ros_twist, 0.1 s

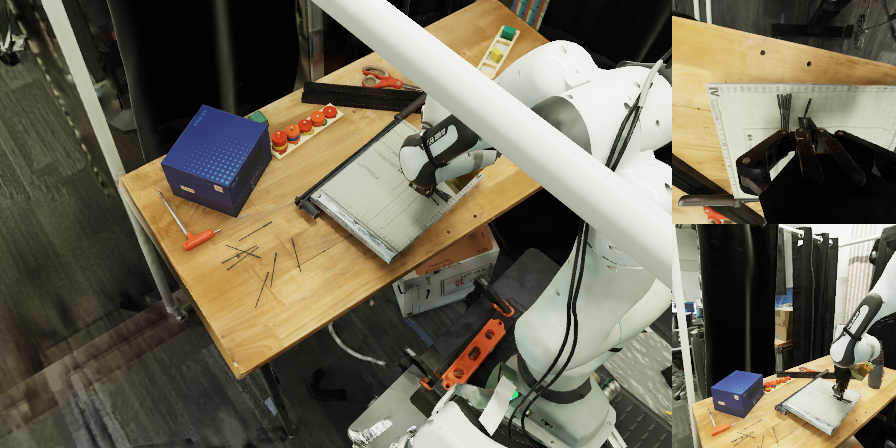R 438 -152 68, 1 -1 -100, -4 100 -1, 3. Camera -41 552 1234, 40 -36 -84, -67 -74 -1

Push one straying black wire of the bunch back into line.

twist: {linear: {x: 0.001, y: -0.025, z: -0.009}, angular: {x: 0.00, y: 0.00, z: 0.02}}
gripper: {position: 0.000}
